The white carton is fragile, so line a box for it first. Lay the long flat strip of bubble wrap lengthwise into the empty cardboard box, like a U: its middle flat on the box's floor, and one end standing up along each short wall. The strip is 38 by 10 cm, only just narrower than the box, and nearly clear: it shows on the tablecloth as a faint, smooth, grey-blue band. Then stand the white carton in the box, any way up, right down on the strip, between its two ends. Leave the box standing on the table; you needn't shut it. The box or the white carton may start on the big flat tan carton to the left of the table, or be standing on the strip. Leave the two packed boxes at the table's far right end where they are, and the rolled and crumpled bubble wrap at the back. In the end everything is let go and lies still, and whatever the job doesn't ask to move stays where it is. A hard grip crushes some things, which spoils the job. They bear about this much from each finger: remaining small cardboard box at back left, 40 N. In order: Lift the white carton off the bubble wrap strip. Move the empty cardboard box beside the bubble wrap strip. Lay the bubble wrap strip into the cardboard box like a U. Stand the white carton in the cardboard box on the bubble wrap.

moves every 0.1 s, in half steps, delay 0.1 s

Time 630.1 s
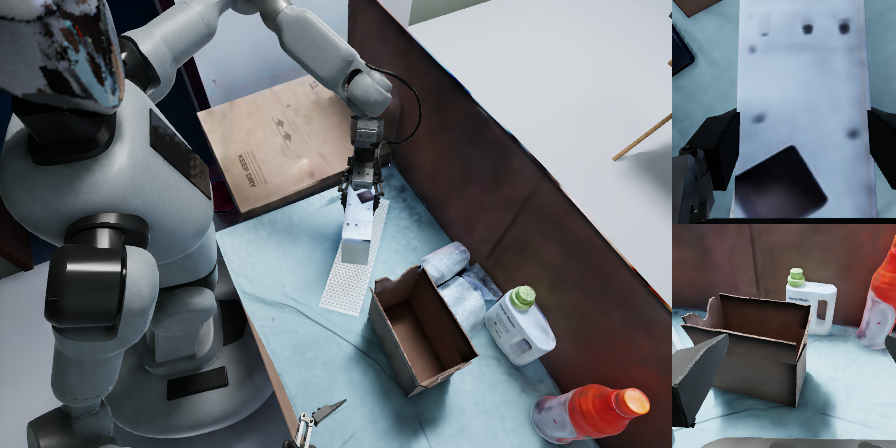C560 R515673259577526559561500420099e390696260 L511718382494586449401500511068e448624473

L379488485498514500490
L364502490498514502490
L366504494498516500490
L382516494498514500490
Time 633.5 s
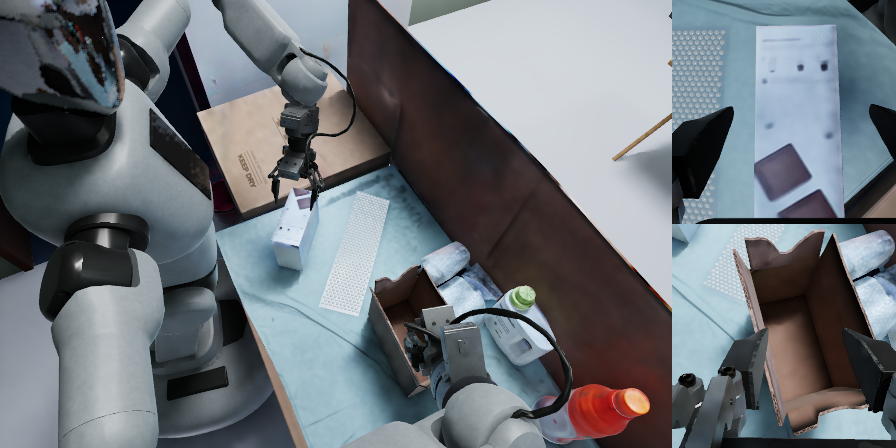C560 R542686303494583556597492521050e465608221 L474710381487585450403500525087e426621483

R516568542477468508500
R513546528485478505500
R510530517492486503500
R506514505496494502500
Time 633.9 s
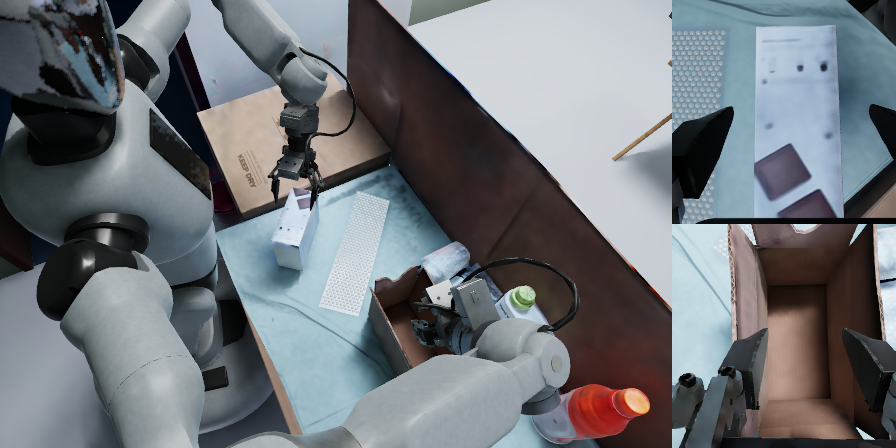C560 R544696309483588544593499538050e482600234 L474709381487585450403500525087e426621483

R502504502e509490511
hold
hold
hold
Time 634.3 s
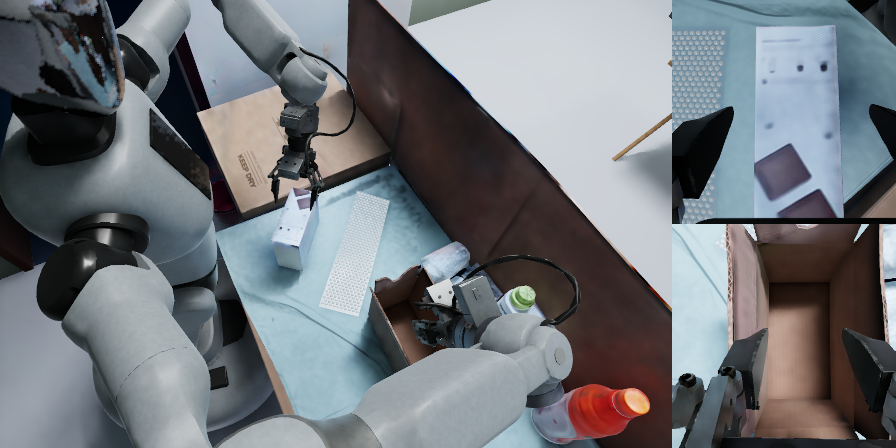C560 R544697309482588543592500539050e484599236 L474709381487585450403500525087e426620483

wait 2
R502512504
R501524506
R497554506
R497576508
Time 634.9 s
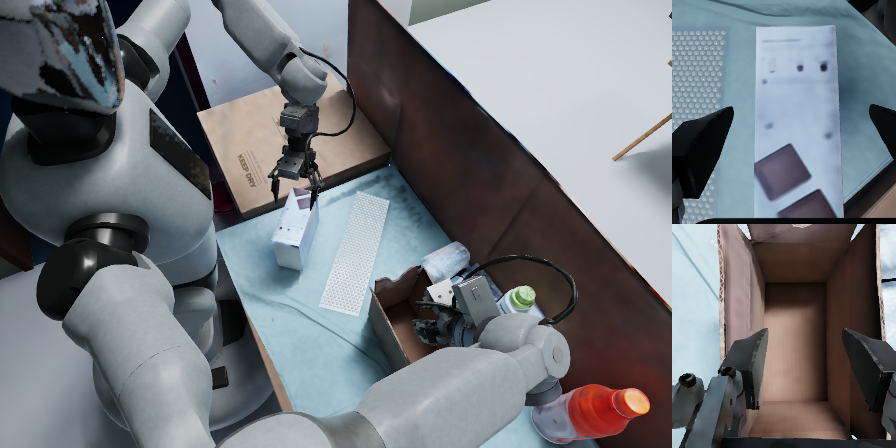C560 R545700311483588544592499539050e485600237 L474709381487585450403500525087e426620483

R496588504
R496588502
R496586498
R494586495
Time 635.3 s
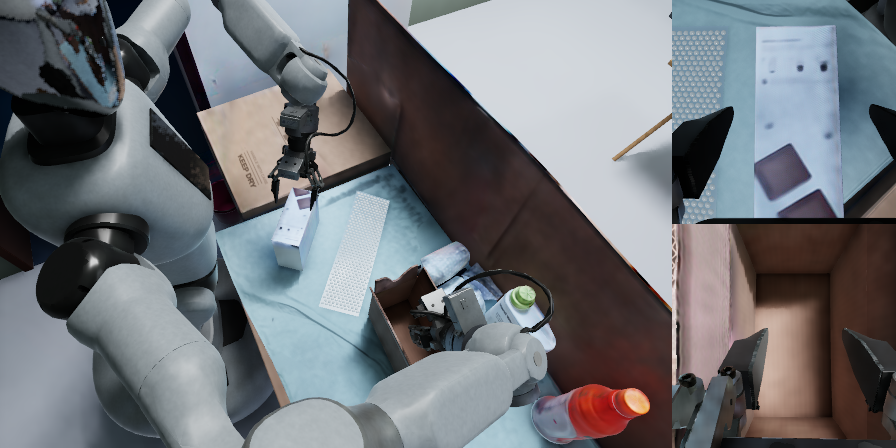C560 R546717312483588544592499539050e490606241 L474709381487585450403500525087e426620483

R494572495500500502520
R494562495500500502520
R498536496500500500536
R496516496498500502526
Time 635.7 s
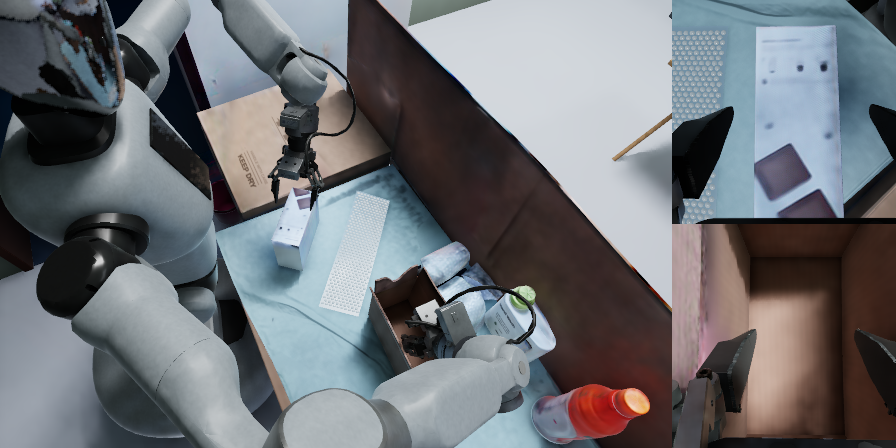C560 R545729312482588544592499539075e493610243 L474709381487585450403500525087e426620483

R498504498498500500517
R498504500500500500512
R496504498500500502512
R496504498500500502512
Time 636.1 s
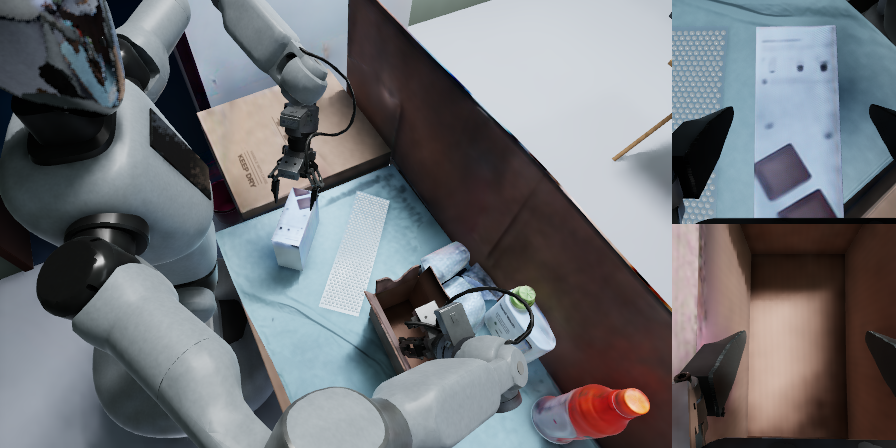C560 R546729312482588544592499539079e494611243 L474709381487585450403500525087e426620483

R496504498500500500512
R496502498500500500512
R498502498500500500512
R498502500500500502512
R498502498500500502512
R498488498498500500512
R498474500498500500512
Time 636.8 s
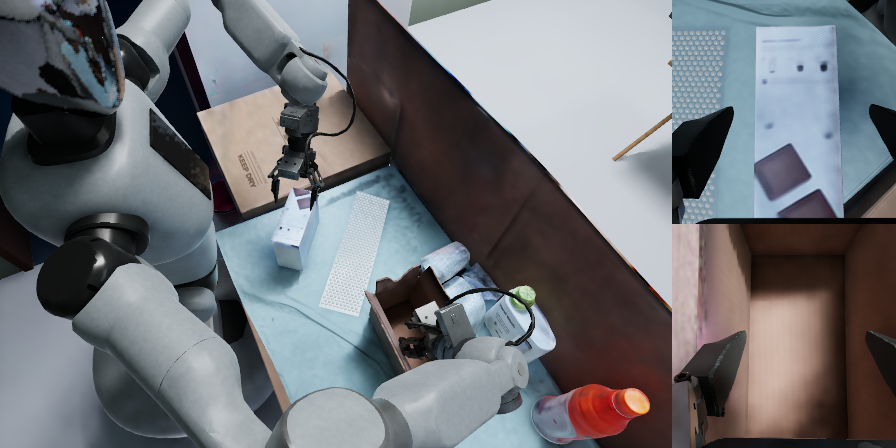C560 R545729312482588544592499539079e493610243 L474709381487585450403500525087e426620483

R495448506500506500512
R497432510502514498512
R482450518502532498512
R467476525502546500512
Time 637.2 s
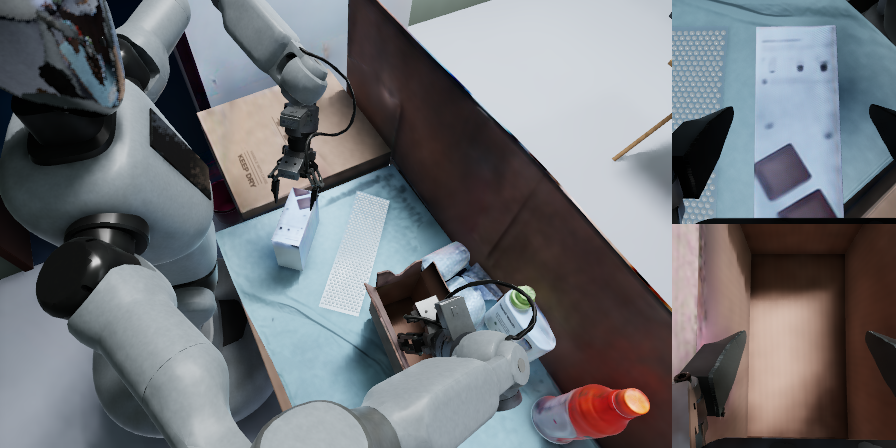C560 R544720312489589545597499526079e487607237 L474709381487585450403500525087e426620483

R451494525502548502512
R455496523502548500512
R460498520504548500512
R460500516504548500512
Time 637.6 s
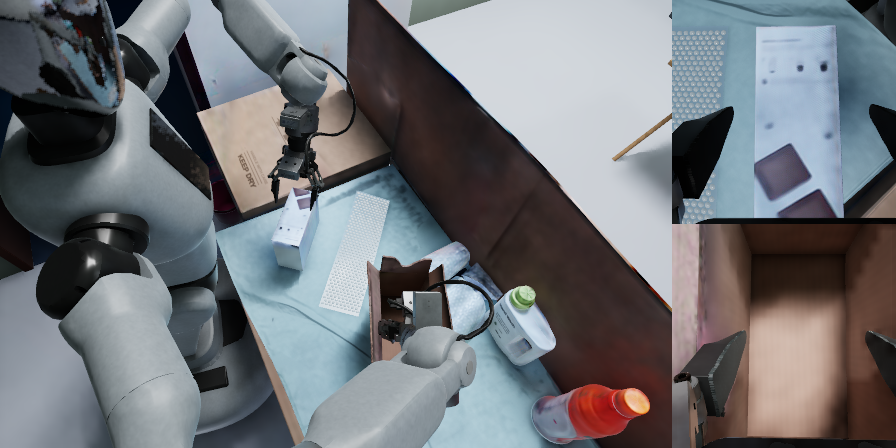C560 R537720315505589546599500489079e477608227 L474709381487585450403500525087e426620483

R470520513502534500512
R480538514502518500512
R491540505500508500512
R496532504500502500512
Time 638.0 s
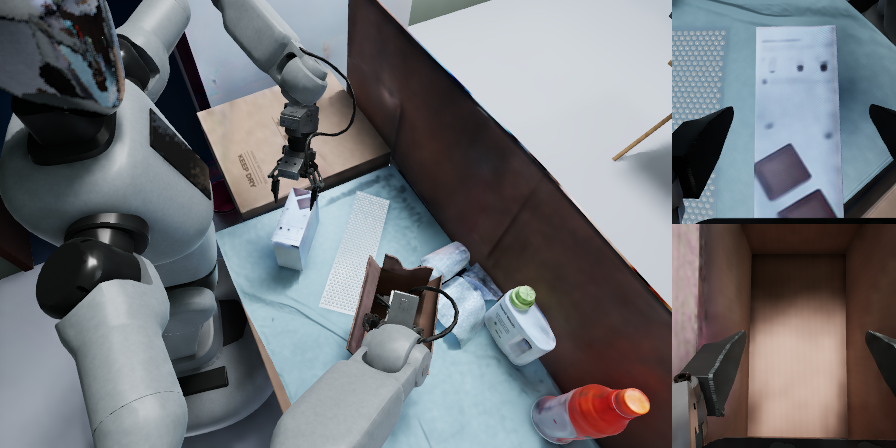C560 R533726316513589544596500472079e472612223 L474709381487585450403500525087e426620483

R502516504502500500512
R504510502502500500512
R506504501500500500512
R502502498500500500512
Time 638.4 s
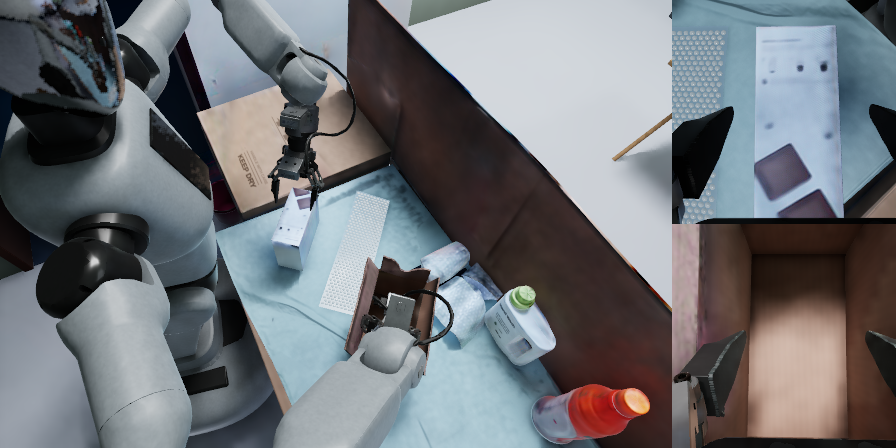C560 R533729317514588545596500472079e473613224 L474709381487585450403500525087e426620483

R502502498500500500512
R500502498500500500512
R500502498500500500512
R500502498500502500512
R500502498500502500512
R502502496500500500512
